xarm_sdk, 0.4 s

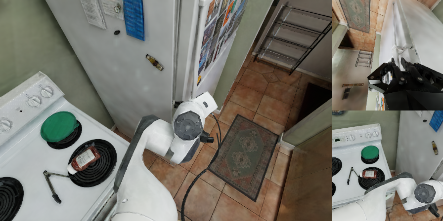R 570 35 274, 71 1 -70, -1 100 1, 30. Camera 130 35 878, 53 14 -84, 26 -97 0
arm.set_servo_cartesian([569.6, 34.8, 273.5, 179.5, 45.2, -179.9])
arm.set_gripper_position(294)

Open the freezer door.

arm.set_servo_cartesian([574.7, 36.8, 274.8, 180.2, 45.0, -178.7])
arm.set_gripper_position(299)
